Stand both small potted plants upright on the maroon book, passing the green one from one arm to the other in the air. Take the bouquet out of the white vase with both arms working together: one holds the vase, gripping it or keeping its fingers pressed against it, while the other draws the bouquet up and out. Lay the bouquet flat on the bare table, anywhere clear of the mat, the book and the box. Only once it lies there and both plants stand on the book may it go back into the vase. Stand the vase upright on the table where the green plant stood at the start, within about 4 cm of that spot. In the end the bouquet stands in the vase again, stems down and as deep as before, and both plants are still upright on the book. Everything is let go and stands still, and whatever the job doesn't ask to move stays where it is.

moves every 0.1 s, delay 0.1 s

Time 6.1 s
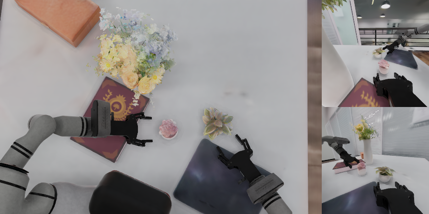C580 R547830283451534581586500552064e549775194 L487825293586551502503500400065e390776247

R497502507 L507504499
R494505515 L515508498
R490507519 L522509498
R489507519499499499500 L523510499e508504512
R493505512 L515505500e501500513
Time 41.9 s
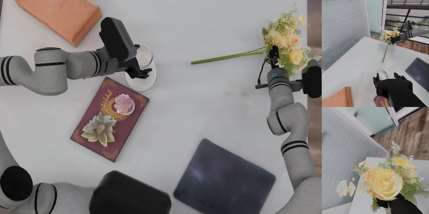C580 R580806350513566574524570433053e573729241 L485768332549582529544505410065e393715308

R500518501499502502490 L506497497
R501520502499501502490
R503522499498502502490
R500515500499502503490
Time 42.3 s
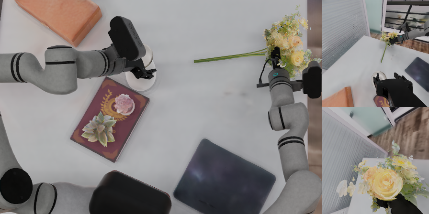C580 R583814350514568572520569431053e569733244 L487767331547584529544506410065e398713310

R497513500
R498512500
R497512499
R498509500
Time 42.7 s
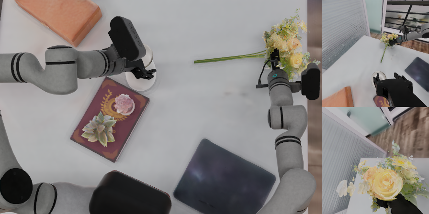C580 R583818350513569571518569430053e567737245 L487767331547584529544506410065e398713310

R498508500
R498508500
R497508500
R498507500
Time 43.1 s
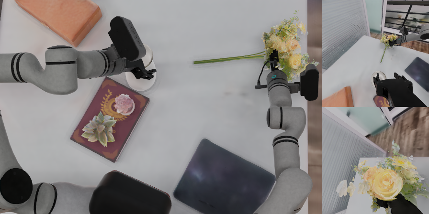C580 R583821351513569571518569430053e565740245 L487767331546584529544506410065e398713310

R498505499
R498503499
R498502500
R498501500
